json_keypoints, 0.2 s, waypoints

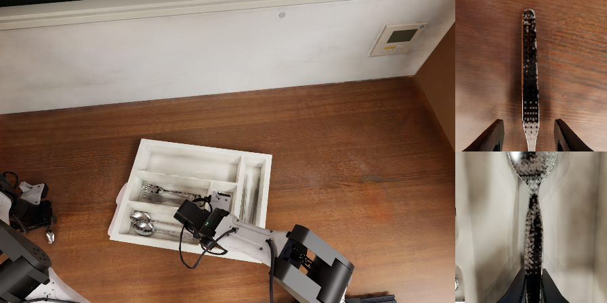R 263 19 22, 28 2 -96, -27 -96 -10, 10. L 331 522 18, 0 1 -100, 14 -99 -1, 38. Camera 59 -16 917, 45 -3 -89, -10 -99 -2
{"right": {"points": [228.8, 16.7, 137.1, 266.9, 33.6, 23.6, 259.1, 5.2, 20.6]}, "left": {"points": [331.2, 521.1, 137.7, 335.1, 493.4, 17.5, 326.9, 550.5, 18.0]}}

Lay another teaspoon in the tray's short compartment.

{"right": {"points": [229.5, 13.8, 133.1, 265.9, 29.1, 19.0, 259.3, 4.3, 16.5]}, "left": {"points": [328.5, 518.8, 128.7, 331.4, 492.5, 8.7, 323.0, 544.6, 8.7]}}
